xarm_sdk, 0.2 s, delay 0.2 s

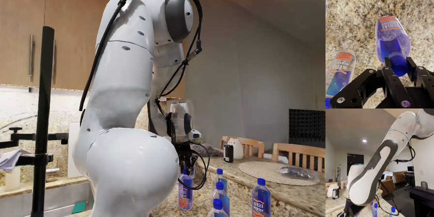R 472 266 171, 24 6 -97, -26 97 0, 30. Camera -121 -284 452, 63 78 4, 78 -63 1
arm.set_servo_cartesian([472.1, 266.4, 171.3, 180.0, 14.2, -164.9])
arm.set_gripper_position(285)

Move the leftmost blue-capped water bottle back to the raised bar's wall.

arm.set_servo_cartesian([497.1, 266.1, 199.4, 180.0, 14.3, -164.9])
arm.set_gripper_position(0)
